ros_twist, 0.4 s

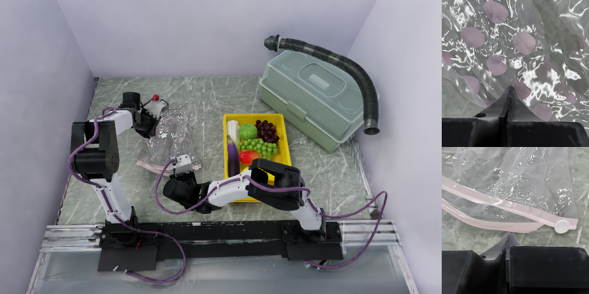R 213 143 34, 86 31 -41, 34 -94 -1, 0. L 407 268 23, 44 -33 -84, -63 -78 -2, 0. Camera -206 22 942, 51 -2 -86, -2 -100 1

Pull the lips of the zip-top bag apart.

right_twist: {linear: {x: 0.039, y: 0.003, z: 0.021}, angular: {x: -0.01, y: 0.00, z: 0.00}}
right_gripper: {position: 0.000}
left_twist: {linear: {x: 0.001, y: 0.000, z: 0.000}, angular: {x: 0.01, y: -0.01, z: 0.01}}
left_gripper: {position: 0.000}
